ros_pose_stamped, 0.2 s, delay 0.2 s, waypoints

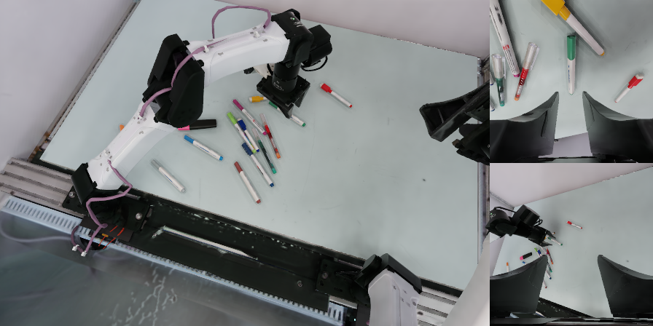R 268 -310 298, 90 27 -35, 12 -91 -40, 89. L 385 -48 47, 11 3 -99, 92 -39 9, 39. Camera -80 -67 712, 38 12 -92, 30 -96 0
right_pose: {position: {x: 0.2682, y: -0.3102, z: 0.2977}, orientation: {x: -0.821, y: 0.059, z: -0.531, w: 0.203}}
right_gripper: {position: 0.0890}
left_pose: {position: {x: 0.3848, y: -0.0478, z: 0.0471}, orientation: {x: 0.831, y: 0.553, z: 0.055, w: 0.021}}
left_gripper: {position: 0.0393}

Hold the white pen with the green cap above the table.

right_pose: {position: {x: 0.2682, y: -0.3102, z: 0.2978}, orientation: {x: -0.821, y: 0.059, z: -0.531, w: 0.203}}
left_pose: {position: {x: 0.3869, y: -0.0511, z: 0.0260}, orientation: {x: 0.828, y: 0.557, z: 0.056, w: 0.024}}
left_gripper: {position: 0.0394}
